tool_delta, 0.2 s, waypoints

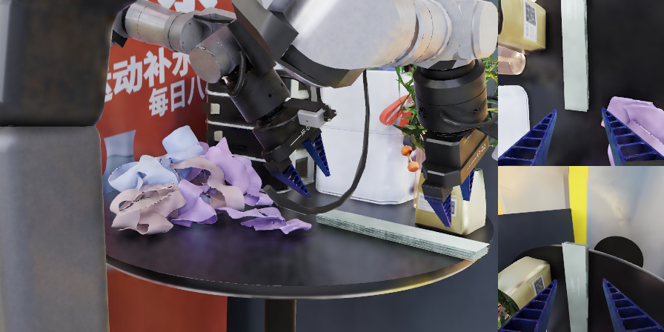R 307 245 878, 30 89 33, -61 45 -65, 61. L 119 248 1059, 57 82 4, -60 45 -66, 62. Camera 329, 0 20 98, 100 0 0

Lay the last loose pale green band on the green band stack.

R496513482500499500501 L512517484499502500501
